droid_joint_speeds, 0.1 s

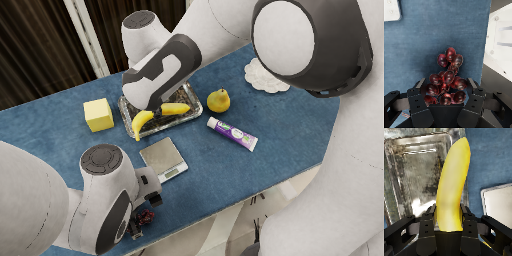R joints -13 21 28 -128 -17 146 79, 521 -92 73, 0 1 -100, -100 10 0, 33. L joints -6 -1 -31 -170 -1 166 6, 245 71 29, -4 4 -100, -100 -6 4, 60. Camera 3 0 802, 48 -20 -85, -39 -92 0

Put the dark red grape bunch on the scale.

[0.10, 0.28, -0.18, 0.46, -0.04, -0.20, 0.19, 1.00, -0.20, -0.50, -0.09, -0.03, -1.15, -0.37, 0.83, 0.76]
